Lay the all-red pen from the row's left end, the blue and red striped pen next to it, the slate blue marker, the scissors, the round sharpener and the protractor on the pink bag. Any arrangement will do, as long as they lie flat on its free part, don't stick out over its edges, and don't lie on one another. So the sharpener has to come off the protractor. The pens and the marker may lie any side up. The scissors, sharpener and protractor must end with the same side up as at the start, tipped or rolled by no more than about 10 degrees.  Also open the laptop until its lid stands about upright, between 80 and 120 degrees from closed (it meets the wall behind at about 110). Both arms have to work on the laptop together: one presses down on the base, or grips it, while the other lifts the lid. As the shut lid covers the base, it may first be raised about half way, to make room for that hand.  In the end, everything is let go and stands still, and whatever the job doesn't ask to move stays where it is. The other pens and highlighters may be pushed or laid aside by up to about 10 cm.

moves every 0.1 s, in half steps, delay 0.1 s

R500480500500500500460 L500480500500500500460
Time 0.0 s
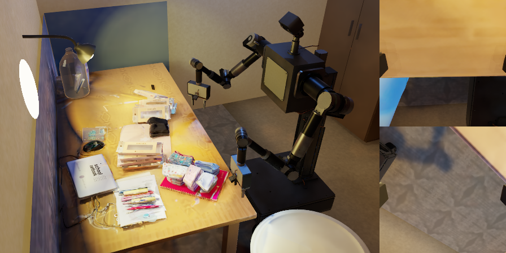C534 R517815775500600499415501553082e567795821 L563813572503600500472501596082e628794584 E500541

R509466499501498498460 L496460507502502501460
R507454498501498498460 L494446506502502501478
R505446497501498498460 L494440506500502500488
R503442497501498498475 L492438506
R505442497501498498492 L492436506
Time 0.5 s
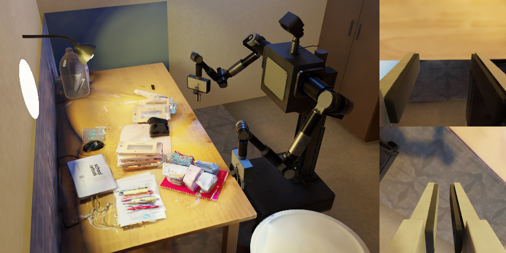C534 R517801776501600500416501554000e559791818 L564800571504600499472502596035e621790583 E500541

R505444497 L492436506
R503446497 L492438506
R503472497e476482503 L494466506
R505496497e494492513 L494490506
R506506502 L496500507
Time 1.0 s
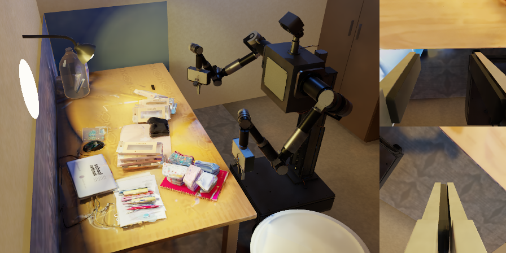C534 R517789774500600499415501553000e551786815 L564788571502600499472501596035e613784582 E500541

R506506500 L494500506
R508506501 L496500505
R506506500 L496498505
R504504499 L496500505
hold
hold
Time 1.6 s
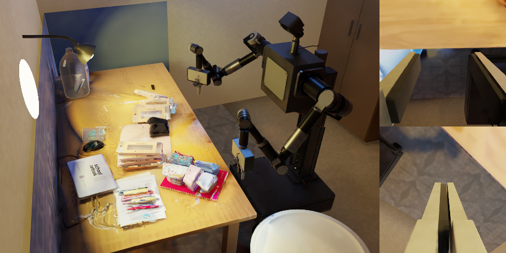C534 R518790775500600499415501553000e551785815 L564788571503600500472501596035e613784583 E500541

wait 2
R494500498499502502500e499500502
R478498491497504510500e496496507
R459494483495506517500e491490516
R443488476493508523500e486484523
R430480469491510529500e483478528
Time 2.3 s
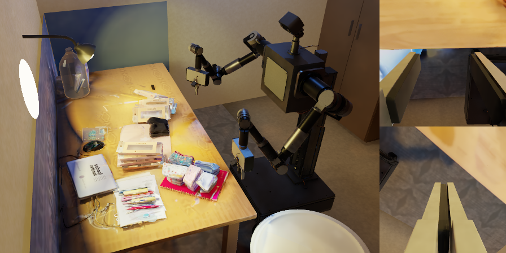C534 R512790772492600496417496556000e550784818 L563788572503600500472501596035e613784583 E500541

R420472462485512533500e483474532
R415464456482512536500e482472538
R416456452480512536500e483468541
R421450450476512534500e483466541
R427446447473510533500e486466544
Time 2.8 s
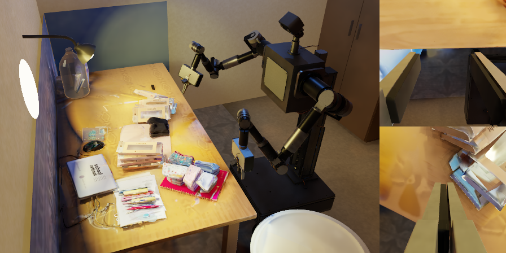C534 R487778757456588480430480569000e545776828 L563788572503600500472501596035e613784583 E500541

R437444448474506529500e488466544
R446440451473506527500e489466541
R458444455472504523500e494468540
R467450460474502517500e495472536
R475454465477500514500e497474530
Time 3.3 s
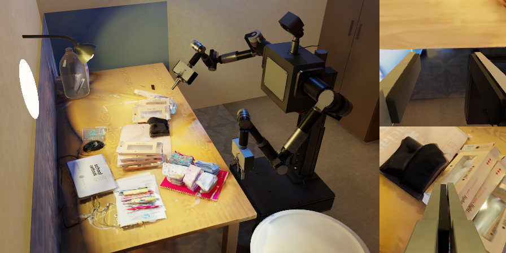C534 R474764744437568463438484577000e543768838 L564788572503600500472501596035e613784583 E500541

R483462474482500511500e498480525
R489474482487500508500e500486519
R495486490492500506500e502492513
R498496499e501498504
hold
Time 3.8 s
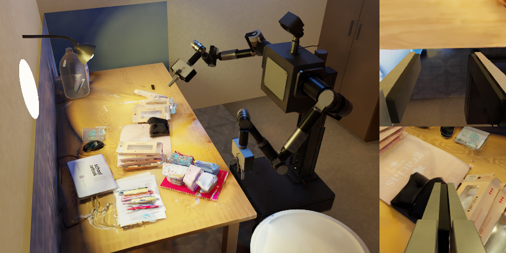C534 R470756739432557454439490578000e543764843 L564788572503600500472501596035e613784582 E500541

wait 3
L497500495e502500494
L491500482499500504500e509498478
L483500467495502509500e518496457
L479498453492504512500e529492436
L475498446491504514500e537484417
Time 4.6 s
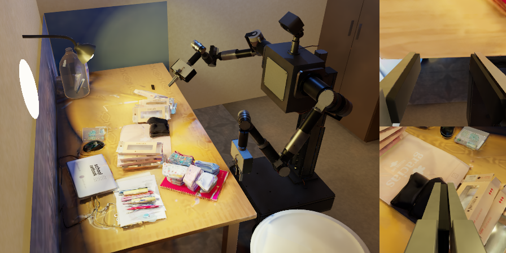C534 R470756739432557454439490578000e543764843 L560788568498600498474501597035e616783576 E500541

L473496439491506514500e547476404
L476494436493508515500e557466394
L485492436493506515500e568454385
L493492437496506513500e578440380
L503492444501506511500e585426384
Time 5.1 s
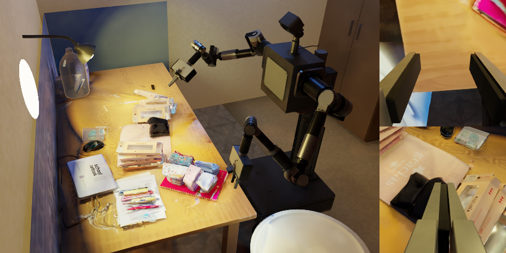C534 R470756739432557454439490578000e543764843 L553786553482598494480503598035e630773549 E500541

L514490450504502508500e592410389
L525490453507500504500e595396398
L538490460510496503500e600386410
L546488466512490502500e601376425
L551486470515486500500e598368441
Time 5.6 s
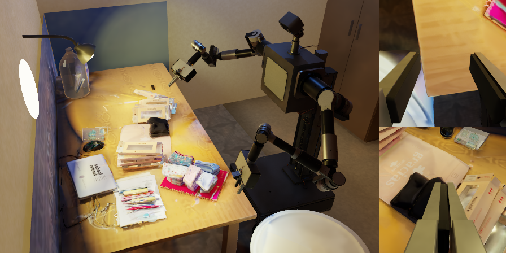C534 R470756739432557454439490578000e543764843 L557783543474597503481492598034e655747523 E500541

L553482471515482498500e595366457
L553476471517478499500e591364472
L555472471517474499500e586368487
L548470473515472500500e575376501
L542470473515472500500e566384510
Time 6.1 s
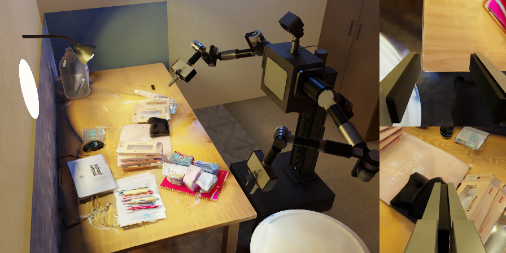C534 R470756739432557454439490578000e543764843 L569777538471595514463475590034e678712514 E500541

L536468474512472502500e556398516
L527470473510474503500e548414519
L519474479507478504500e536434520
L514478483505484504500e526446519
L512494487503490499500e512470510
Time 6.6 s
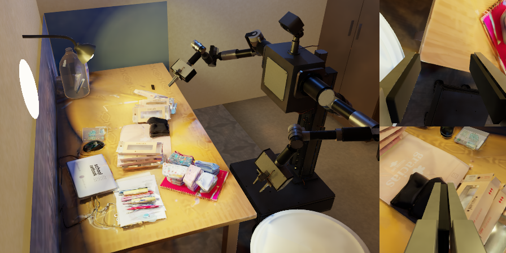C534 R470756739432557454439490578000e543764843 L576769533464592517445464575034e691690518 E500541

L506498494e503490503
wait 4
B504498501
B509496502
B513494502
B517493502
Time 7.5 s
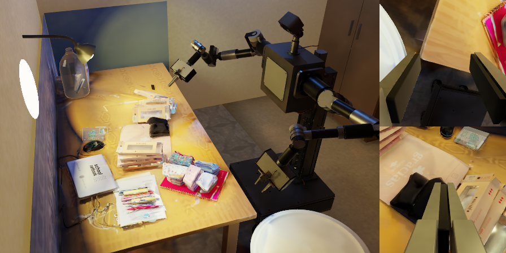C534 R469756739432557454439490578000e542764843 L577769532464592517443464573034e692686519 E500541

B518492502
B518492502
B518492501
B518492501
B518492501
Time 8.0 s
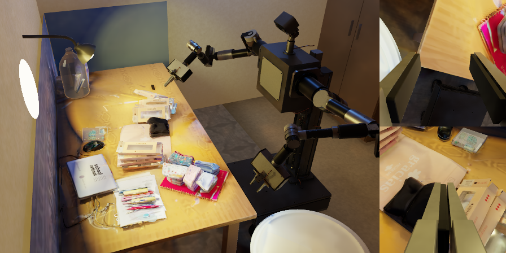C534 R463756739432557454438490578000e535764843 L572769532464592517442464573034e687686519 E500541

B518492502
B518492502
B518492502
B518492502
B519492501
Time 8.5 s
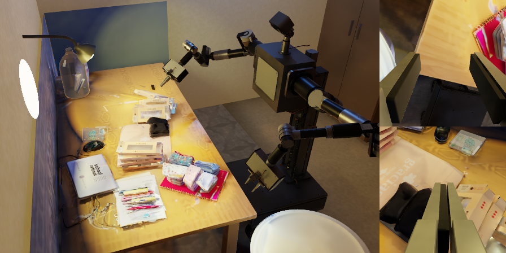C534 R457756738432557454438490578000e529764843 L566769532464592517442464573034e681686520 E500541

B519492501
B519492502
B518492502
B518492502
B518492502
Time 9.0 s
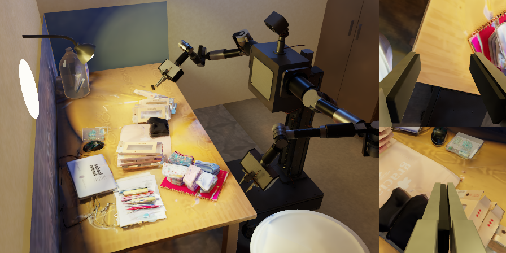C534 R451756738432557454438490578000e522764843 L560769532464592517442464573034e675686521 E500541

B518492502
B518492501
B518492501
B518492502
B518492502
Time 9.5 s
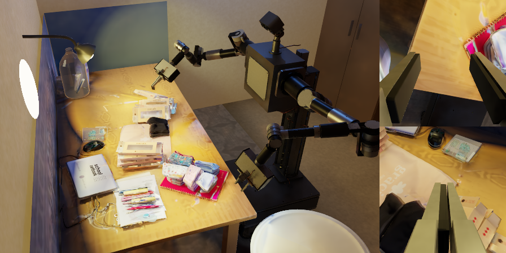C534 R444756738432557453438490577000e515764843 L555769532464592516441464573034e670686521 E500541

B518492502
B518492502
B518492501
B518491501
B518491502
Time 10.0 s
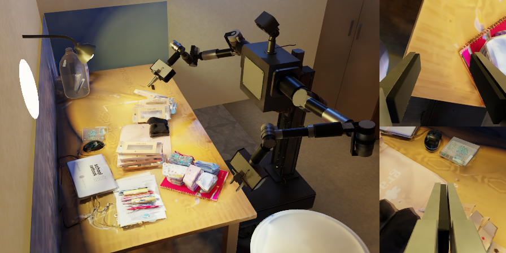C534 R438756738433557453437490577000e508764843 L549769533464592516441464572034e665686522 E500541

B519491502
B519492502
B519492502
B518492501
B518492501
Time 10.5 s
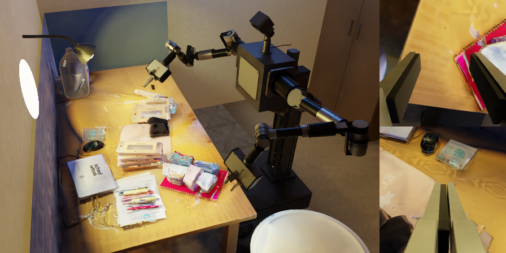C534 R431756737433557453437490577000e501764843 L544769533464592516441464572034e659686523 E500541

B518492502
B518492502
B518492502
B518492502
B518492501
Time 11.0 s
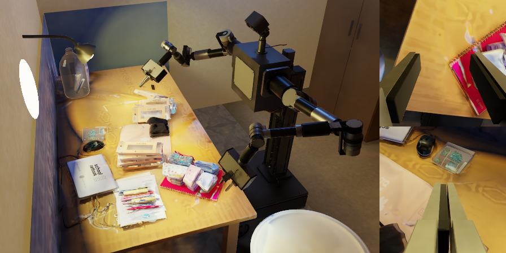C534 R425756737433557453437490577000e495764843 L538769533464592516441464572034e653686523 E500541

B518492501
B518492502
B518492502
B518492502
B518492502
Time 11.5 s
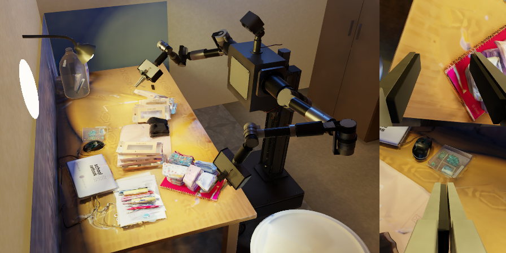C534 R418756737433557452436490576000e487764843 L532769533464592516440464572034e647686524 E500541

B518492502
B518492501
B518492501
B518492501
B518492502
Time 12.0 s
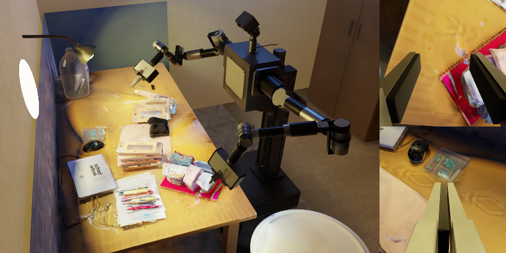C534 R413756736433557452436490576000e481764843 L527769533464592516440464571034e642686524 E500541

B518492502
B518491502
B518491502
B519491502
B519492502
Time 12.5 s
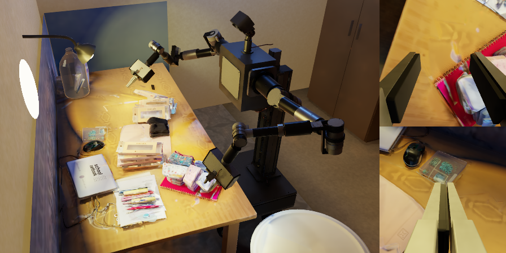C534 R406756736434557452436490576000e475764843 L522769533463592516440464571034e637686525 E500541

B519492501
B518492501
B518492501
B518492502
B518492502
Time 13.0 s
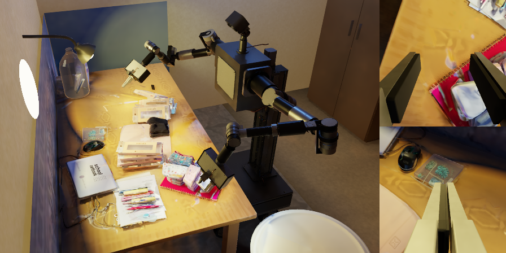C534 R400756736434557452436490576000e468764843 L516769533463592515439464571034e631686525 E500541

B518492502
B518492502
B518492502
B518492502
B518492502
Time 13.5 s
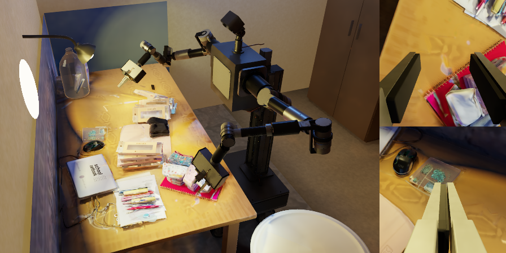C534 R393756735434557451435490575000e460764843 L510769533463592515439464571034e625686526 E500541

B518492501
B518492501
B518492501
B518492502
B518492502
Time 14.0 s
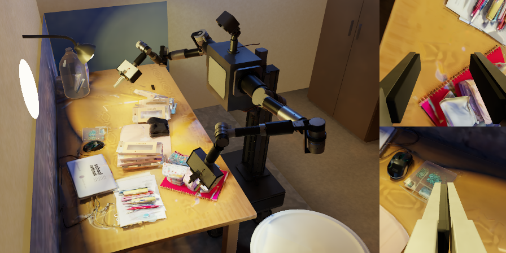C534 R387756735434557451435490575000e454764843 L505769533463592515439464571034e620686526 E500541

B518492502
B518491502
B518491502
B518491502
B519492502
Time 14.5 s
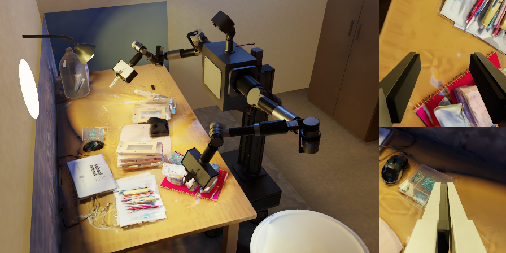C534 R381756734434557451435490575000e448764842 L499769533463592515439464570034e615686526 E500541

B519492501
B519492501
B518492501
B518492502
B518492502
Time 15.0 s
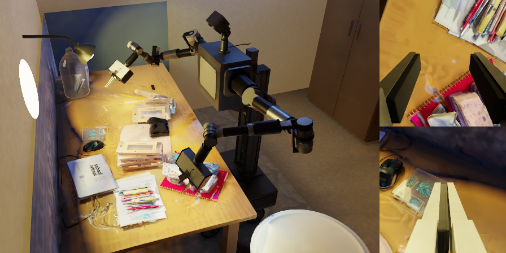C534 R374756734435557451434490575000e441764842 L493769533463592515438464570034e609686527 E500541

B518492502
B518492502
B518492502
B518492502
B518492501
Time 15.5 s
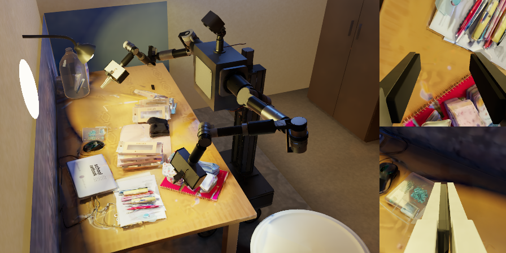C534 R368756733435557450434490574000e434764842 L488769533463592515438464570034e604686527 E500541

B518492502
B518492502
B518492502
B518492502
B518491501
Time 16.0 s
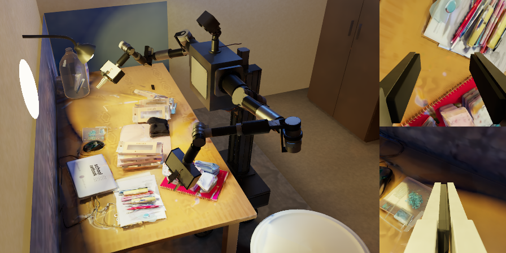C534 R362756732435557450434490574000e427764841 L483769533463592515438464570034e598686527 E500541

B518491501
B518491502
B518492502
B518492502
B518492501
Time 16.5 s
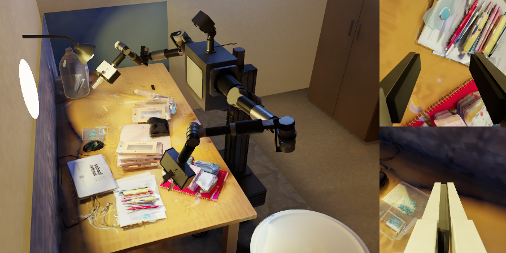C534 R355756732435557450434490574000e420764841 L477769533463592514438464569034e592686528 E500541

B518492502
B518492502
B518492502
B518492502
B518492501
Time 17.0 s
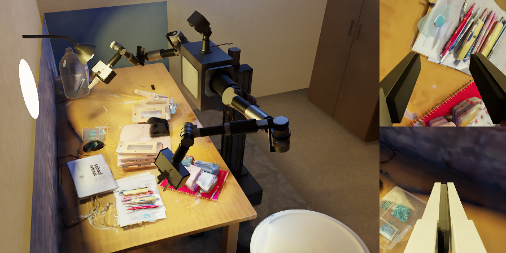C534 R349756731435557449433490574000e414764841 L471769533463592514437464569034e587686528 E500541

B518492501
B518492502
B518492502
B518492502
B518492502
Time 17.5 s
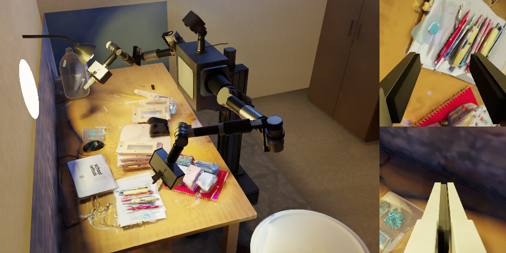C534 R343756731436557449433490573000e407764840 L466769532463592514437464569034e581686528 E500541

B518492502
B514493501
B509495500
B505497500
hold
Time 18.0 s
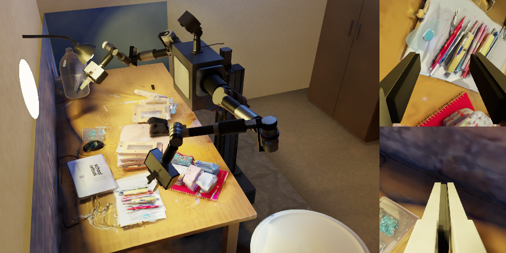C534 R338756730436557449433490573000e402764840 L461769532463592514437464569034e577686529 E501542

hold
hold
E543553
E543553
E516519
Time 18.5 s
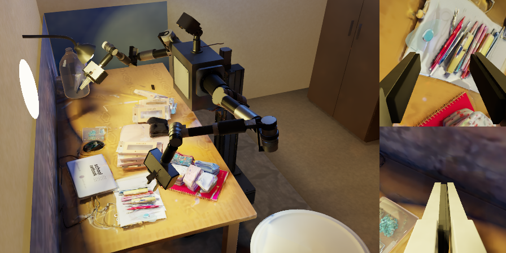C534 R337756730436557449433490573000e401764840 L461769532463592514437464569034e577686529 E506548

hold
hold
L499502497e500500500
L501504494497502498500e498500499
L504504486495502497500e497498501
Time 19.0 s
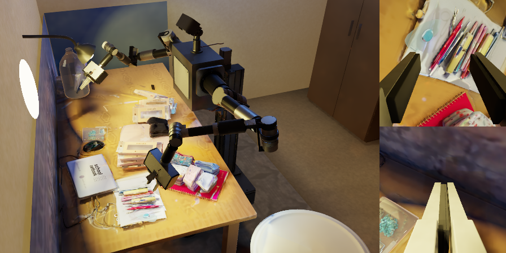C534 R337756730436557449433490573000e401764840 L461769532463592514437464569034e576686529 E509552

L506506478493502496500e496496500
L510510471491502495500e493494500
L510512467490504494500e490492501
L510512464489506491500e486492501
L509514461487506490500e480494498
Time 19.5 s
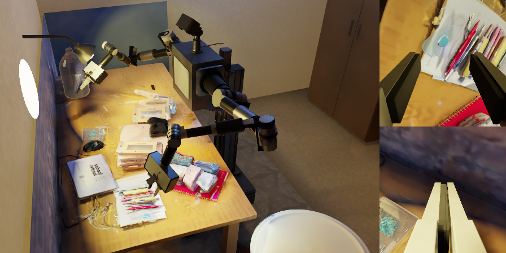C534 R337756730436557449433490573000e401764840 L463771526467594508438473573034e574685529 E509552

L509516461486508489500e478494498
L507516465486510489500e473492498
L503518467487512487500e470496496
L500518472487514487500e464500495
L494520478487516487500e461502495
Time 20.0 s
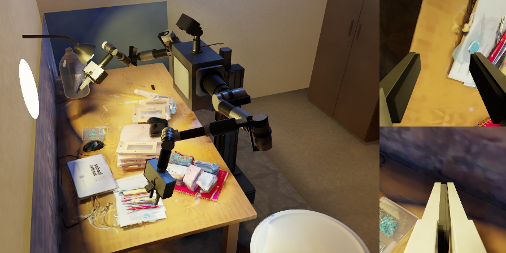C534 R337756730436557449433490573000e401764840 L464774516478597497443489582034e567683528 E509552

L490524485488518486500e455506494
L485528494489520487500e453512493
L482534503491520488500e453518493
L479536511491522488500e453524493
L477540519496522488500e451530492
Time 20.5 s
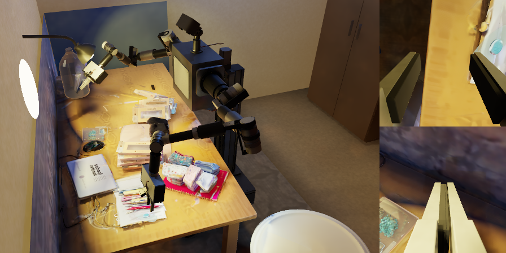C534 R337756730436557449433490573000e401764840 L460780513488599489459505591034e556686526 E509552

L476544528497522489500e453534493
L478548533499522490500e457540493
L479550539503522490500e460546493
L481552544505520491500e464550495
L484552546504518493500e470550496
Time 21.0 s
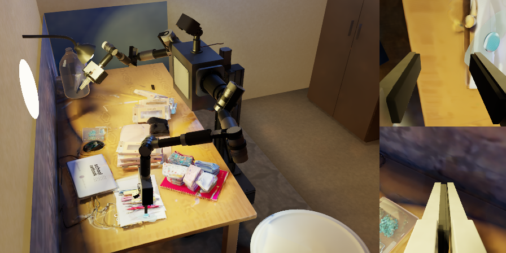C534 R337756730436557449433489573000e401764840 L454792521495599490479508597034e544696525 E509552

L488550547506516494500e476550497
L492546544508514495500e480550498
L494542541508514495500e484548500
L498538538508510495500e488542500
L498534534508508498500e493538500
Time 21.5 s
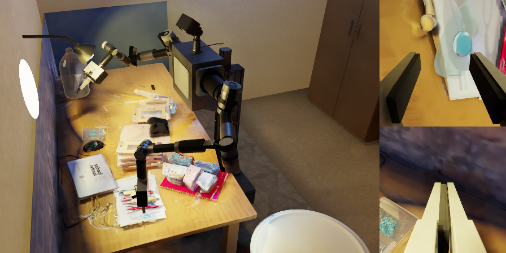C534 R337756730436557449433489573000e401764840 L451803533499600496493504600034e538708524 E509552

L501526526505506499500e497530501
L500518519503504499500e497520501
L500512512e497512501
L501504505e497506501
hold
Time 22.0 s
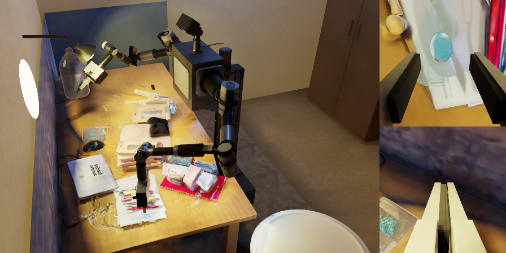C534 R337756730436557449433489573000e401764840 L451808537499600500498500600034e537715524 E509552

hold
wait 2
L501522498501498498500e497506501
L504558493501494498500e495518501
L509566493500494500500e496520502
L507534500e500510500
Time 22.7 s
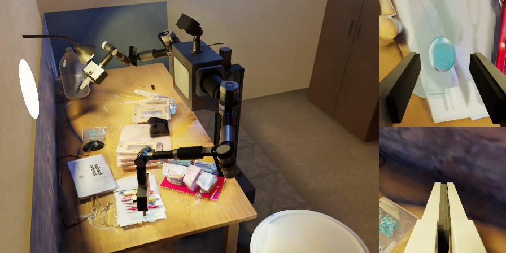C534 R337756730436557449433489573000e401764840 L451815537500600500496500600034e536717524 E509552

L504508500
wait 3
L499502502
L497504501
hold
L499504502
L499504502
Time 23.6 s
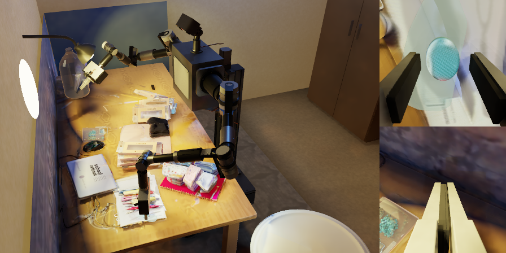C534 R337756730436557449433489573000e401764840 L452819537500600500495500600034e536718524 E509552

L500504500
L501504498
L502506501
L502504501
L500504500
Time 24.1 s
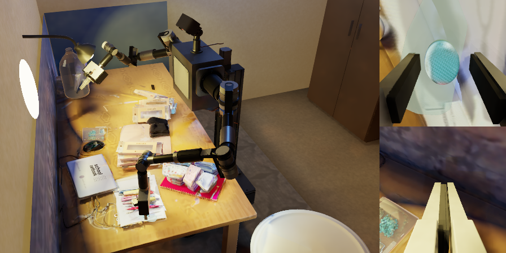C534 R337756730436557449433489573000e401764840 L452820537500600500495500600034e536718525 E509552

L500506500
L500504500
L500500500
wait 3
L500498500
L500496500
L500496500500500500466
L500498500500500500466
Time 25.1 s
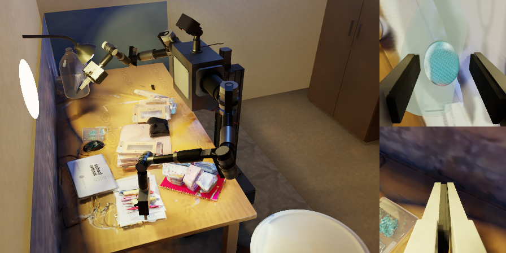C534 R337756730436557449433489573000e401764840 L451820537500600500495500600026e536718525 E509552

L498500499500500500482
L500500500500500500482
L500498500500500500482
L500488500
L500476500
L498446499
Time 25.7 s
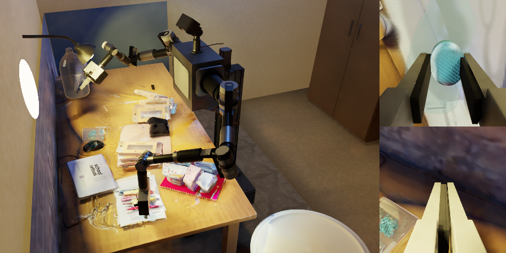C534 R337756730436557449433489573000e401764840 L452819537500600500495500600019e536718524 E509552

L497420498
L497404498
L497394498
L491398511
L487404522
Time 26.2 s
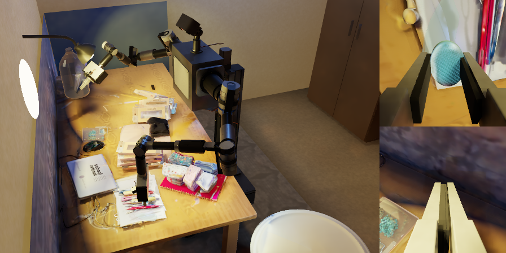C534 R337756730436557449433489573000e401764840 L452796537501600500494500600019e538711524 E509552

L484416535
L480426546
L486460527
L494490506
hold
